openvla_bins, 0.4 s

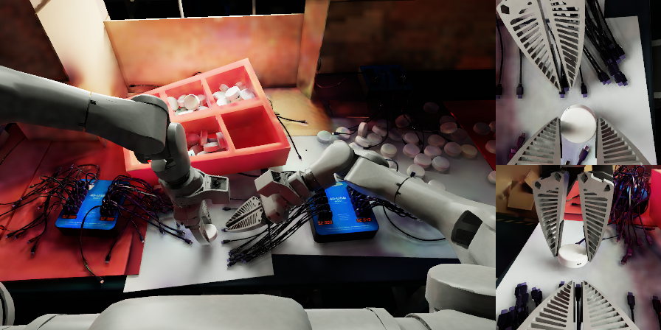R -43 164 871, -78 52 35, -20 -74 64, 8. L -108 172 848, 14 63 76, 0 77 -64, 48. Camera 801, -2 -65 -76

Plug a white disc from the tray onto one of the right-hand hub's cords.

128 128 128 128 128 128 0 128 132 133 128 128 128 78
